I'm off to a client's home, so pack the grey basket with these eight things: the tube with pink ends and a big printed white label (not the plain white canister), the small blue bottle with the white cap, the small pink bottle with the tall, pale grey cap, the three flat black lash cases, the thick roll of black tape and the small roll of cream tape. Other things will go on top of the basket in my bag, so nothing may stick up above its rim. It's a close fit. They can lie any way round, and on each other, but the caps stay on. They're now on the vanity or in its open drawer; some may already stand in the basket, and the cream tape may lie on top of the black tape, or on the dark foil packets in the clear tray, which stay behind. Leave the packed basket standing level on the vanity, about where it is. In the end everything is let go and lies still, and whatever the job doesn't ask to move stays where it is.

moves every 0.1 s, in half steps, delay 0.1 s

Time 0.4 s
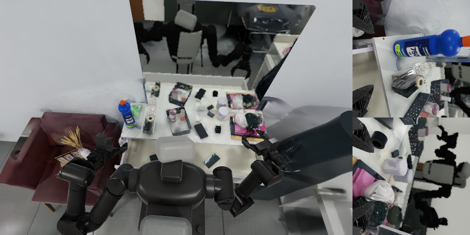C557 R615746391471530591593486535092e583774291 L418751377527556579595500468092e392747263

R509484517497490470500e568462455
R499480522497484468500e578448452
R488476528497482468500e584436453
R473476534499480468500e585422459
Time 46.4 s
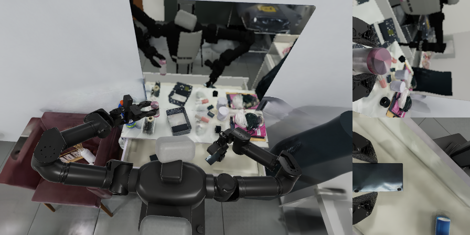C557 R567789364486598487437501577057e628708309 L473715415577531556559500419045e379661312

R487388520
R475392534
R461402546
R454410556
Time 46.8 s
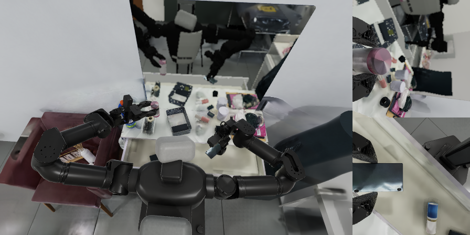C557 R562768369486598488437501578057e628704312 L473715415577531556559500419045e379661312

R471446537
R492480513
hold
hold
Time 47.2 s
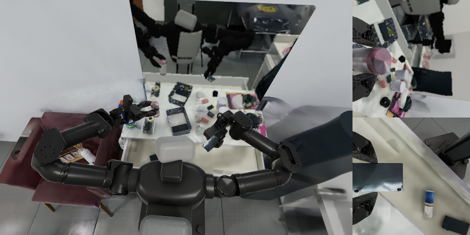C557 R558762374486598489437500578057e625701321 L473715415577531556559500419045e379661312

hold
R499498506e499498506
R492496526500504500490e492498526
R480496552500508500490e481496549
R467496576500512500490e470492571
R452494594500516502490e457490588
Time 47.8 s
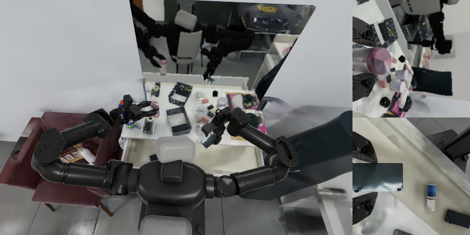C557 R554761384486598490441500581057e621701329 L473715415577531556559500419045e379661312

R439494604500518502490e442490598
R425494608500518500490e427492602
R411496607500518500490e412492602
R400498602500520500490e401494596
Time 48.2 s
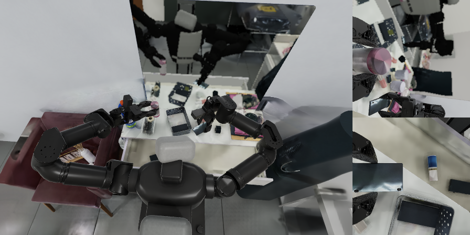C557 R539760406484598492453500588057e607699349 L473715415577531556559500419045e379661312

R396500591500520500490e394494585
R392500577500520500490e393496571
R396502562500518500490e396498558
R404504547500514500490e403498543
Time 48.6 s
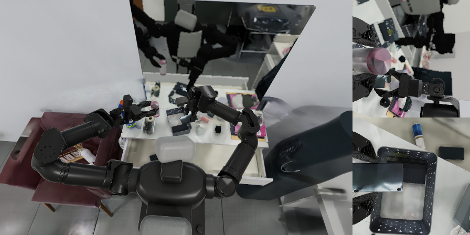C557 R517760423484598494467500594057e586698364 L473715415577531556559500419045e379661312

R422504532500514500490e420500530
R442502521500510500490e440500519
R465502511e463500510
R487500506e486500504
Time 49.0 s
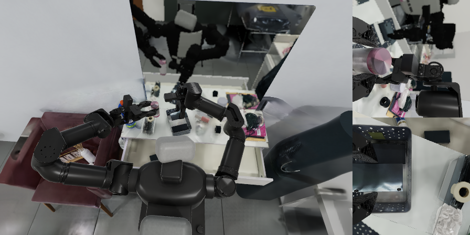C557 R505760427483598495473500596057e573697369 L473715415577531556559500419045e379661312

hold
hold
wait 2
R500540502e500520502
R500616502e501558504
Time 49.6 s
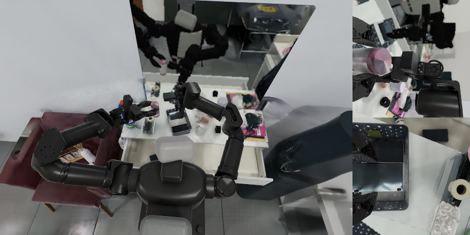C557 R504762429483598496473499596057e572700370 L473715415577531556559500419045e379661312

R501638494e500570502
R504582487e500542500
R501518496
hold
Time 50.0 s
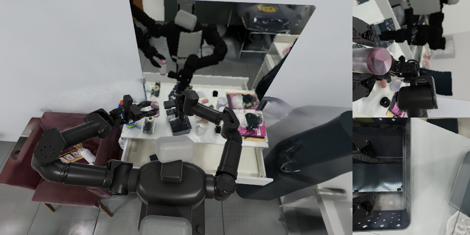C557 R505780427483598495473501596057e572707370 L473715415577531556559500419045e379661312

hold
hold
R500498502500500500514
R500500502500500500507
hold
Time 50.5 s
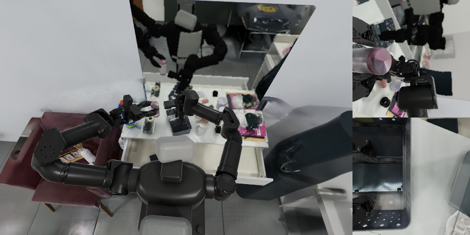C557 R505780428483598495473500596064e572707370 L473715415577531556559500419045e379661312

hold
hold
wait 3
R502462500
R506426501
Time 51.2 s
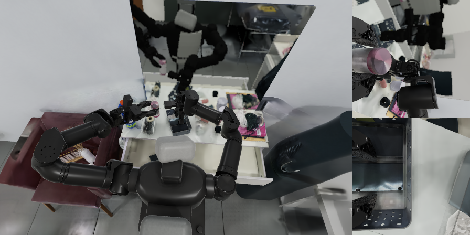C557 R505778427484598494473501596064e572705370 L473715415577531556559500419045e379661312

R503404506
R503406504
R500408502
R500408502
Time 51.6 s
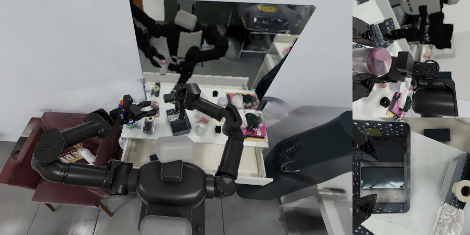C557 R505757428483598494473501596064e572697370 L473715415577531556559500419045e379661312

R500444502
R501482504
hold
hold
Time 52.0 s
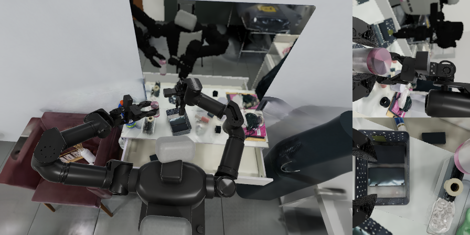C557 R506752428483598495473500596064e573695369 L473715415577531556559500419045e379661312

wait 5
R512508502501508504500e516512498
R550526513498528514500e555544490
R607548526498554525500e601582471
R664566528498572527500e627602446
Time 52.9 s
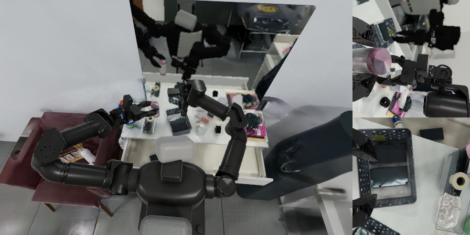C557 R516757431474596499494499600064e582701365 L473715415577531556559500419045e379661312

R694570513499576518500e626598426
R688558498502570510500e603574422
R628536491503546504500e566544441
R553514492500516500500e526518474
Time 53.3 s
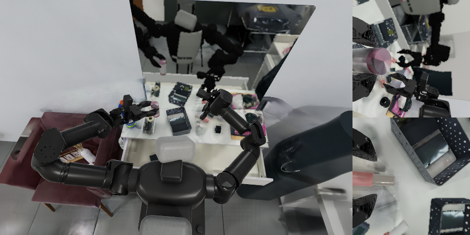C557 R552769432469594514541500591064e601716355 L473715415577531556559500419045e379661312

R508500499
hold
hold
hold
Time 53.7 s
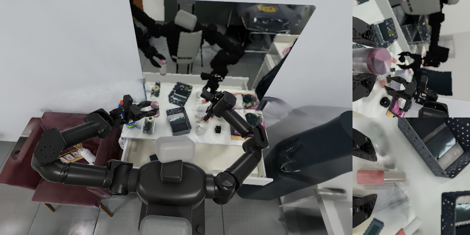C557 R553769432469594513541501591064e604717352 L473715415577531556558500419045e379661312

hold
L500502500e498502500
L498502502503502504490e500500502
L499502504507504507490e503496504
L499502506510504511490e507492505
L499504506512504514490e509490505
L499504508515506518490e511488506
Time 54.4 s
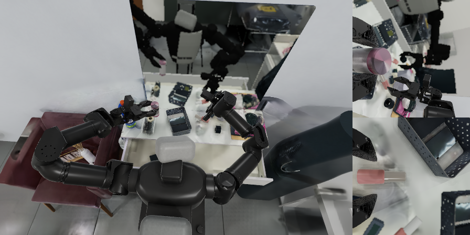C557 R553769432469594514541500591064e604717352 L473716415576533555555510417045e380660313

L499504508517510522490e511486508
L500504510520512525490e514484510
L500506510522512527490e516482512
L502508510525514529490e518480513
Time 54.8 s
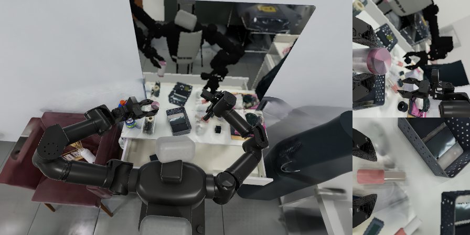C557 R553769432469594514541500591064e604717352 L473717417574539554544532416045e383657314

L503510510525518533490e521480515
L506512511525520535490e523480519
L508512511528522536490e525480518
L509516509530524538490e527478520
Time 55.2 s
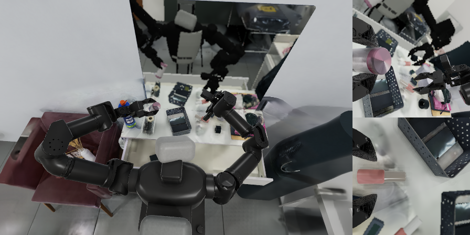C557 R553769432469594514541500591064e604717352 L475720418571549552516560421045e388652318

L511516508530526538490e530478522
L511520508528528540490e530480524
L511522508528530540490e532480525
L515524506530534540490e534482527
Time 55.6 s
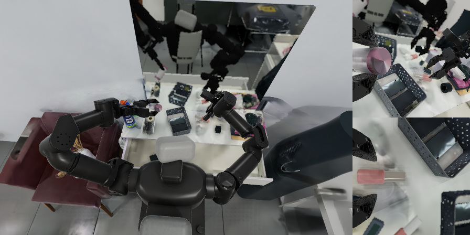C557 R553769432469594514541500591064e604717352 L476724419566557549485574434045e394649322

L515528504529536542490e535482529
L515530504527538542490e537484531
L517532506529540542490e539486530
L515536506529540542490e539488532
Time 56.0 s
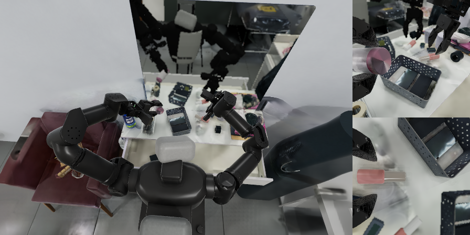C557 R553769432469594514541500591064e604717352 L479730420559567544445574461045e401645328

L515536504525542543490e539490532
L515536504524544541490e542492534
L513536506524546541490e542494534
L513538506522546541490e542496534
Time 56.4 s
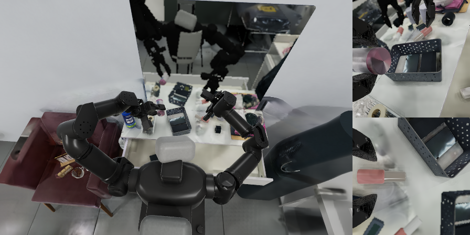C557 R553769432469594514541500591064e604717352 L481739421549578540415552502045e411643335

L514536510522546539490e542498534
L514536510520546537490e543500532
L514534510520544537490e541502532
L514530514520544535490e541504530
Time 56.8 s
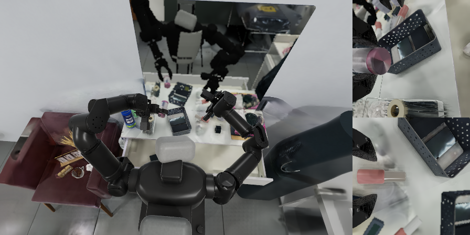C557 R553769432469594514541500591064e604717352 L483746423540584538410527534045e418643341

L516530514519544533490e541506530
L517528518517542532490e541506528
L519526517517542532490e539508528
L519520521517540530490e536510527
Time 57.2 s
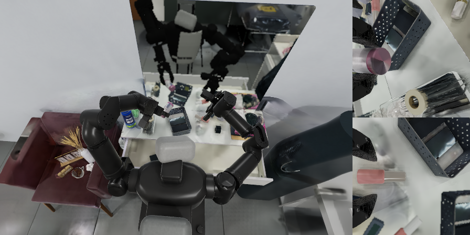C557 R553769432469594514541500591064e604717352 L485752427529587539425495566045e427644347

L523520519514538526490e534510525
L523516521514536524490e534510523
L525516518514534524490e531510520
L525512518513530522490e529512520
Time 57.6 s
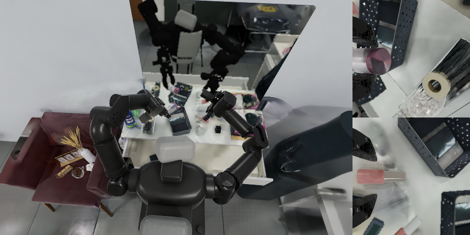C557 R553769432469594514541500591064e604717352 L488755431523588542445477580045e433646351

L527510516511528519490e527512516
L527508516511526517490e524510514
L524508514510522515490e522510513
L522508513508520511490e518508511
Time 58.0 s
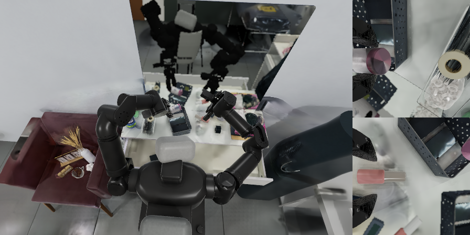C557 R553769432469594514541500591064e604717352 L493757434520587545465464586045e438648353

L520504511507516509490e516508510
L516502510505512507490e511506508
L513502506505508505490e509506507
L509502503503504504490e505504503
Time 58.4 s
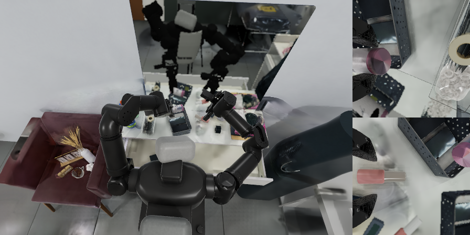C557 R553769432469594514541500591064e604717352 L496757436519586547475458587045e440649355

L504502499e502502502
hold
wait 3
L502508502
L503516504
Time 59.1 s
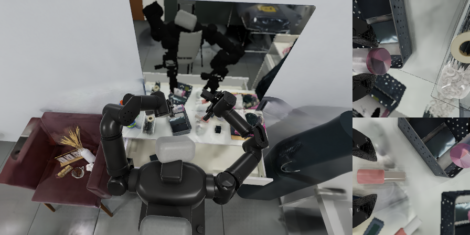C557 R553769432469594514541500591064e604717352 L497758436519586547476458587045e440650356

L501520504e476526526
L498516502e466528529
L506516499
L508518499
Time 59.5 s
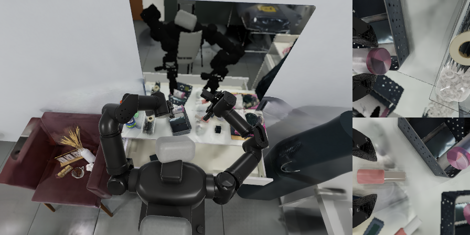C557 R553769432469594514541500591064e604717352 L497761437519586547476458587045e437654360

L502520500
L500516500e473528522
L498516500e469532525
L506516497
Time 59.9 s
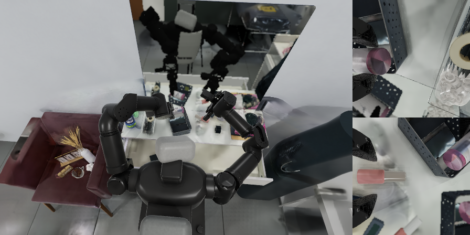C557 R553769432469594514541500591064e604717352 L497765437518586547476457587045e435658363

L504516499
L500516500
L500510500e484520513
L500510500e480524515
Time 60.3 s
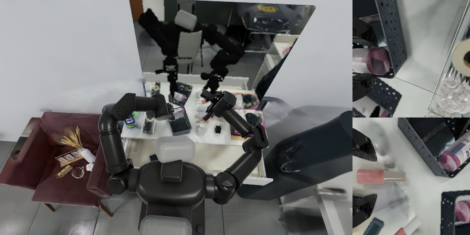C557 R553769432469594514541500591064e604717352 L496768437518586547477457587045e433661365

L504510499
L502510500
L500508500
L500508500
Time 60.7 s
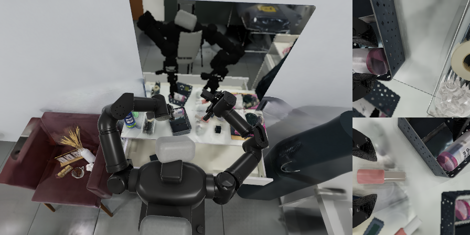C557 R553769432469594514541500591064e604717352 L497770437519586547476458587045e431664367

L500510500e485520510
L500510500e484522513
L504510499
L502508502
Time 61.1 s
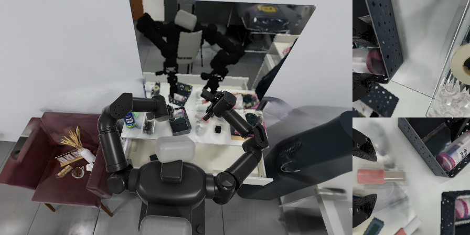C557 R553769432469594514541500591064e604717352 L497772437519586547476458587045e430667369

L498508500
L498508500
L498508500
L498508500e489516508
